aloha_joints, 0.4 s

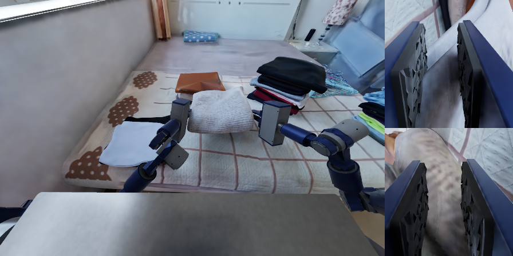R joints -72 51 83 -145 27 86 119, 555 -295 134, 88 15 -45, -43 -11 -89, 16. L joints -97 -118 156 -108 49 85 -120, 564 14 131, 86 -24 -45, 42 -15 89, 15. Torso joints 139. Base. Camera 116 0 539, 65 -1 -76, 0 -100 2
[-1.687, -2.060, 2.729, -1.878, 0.858, 1.483, -2.097, 0.17, -1.262, 0.886, 1.442, -2.535, 0.476, 1.498, 2.073, 0.18, 0.139, 0.000, 0.000, 0.000]

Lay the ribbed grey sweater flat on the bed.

[-1.588, -2.067, 2.738, -1.871, 0.924, 1.414, -2.085, 0.16, -1.359, 0.862, 1.444, -2.558, 0.427, 1.432, 2.090, 0.18, 0.139, 0.000, 0.000, -0.001]
